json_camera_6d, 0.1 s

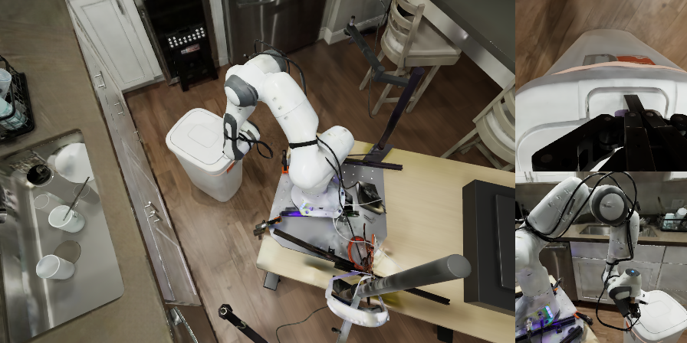R -137 -109 1565, -9 38 92, -55 75 -36, 0. Camera 1046, 0 -44 -90
{"arm": {"position": [-0.137, -0.109, 1.565], "rotation": [0.832, 0.539, -0.135, -0.547, 0.754, -0.364], "gripper": 0.000}}

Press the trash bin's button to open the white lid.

{"arm": {"position": [-0.141, -0.105, 1.580], "rotation": [0.830, 0.546, -0.115, -0.546, 0.755, -0.362], "gripper": 0.000}}
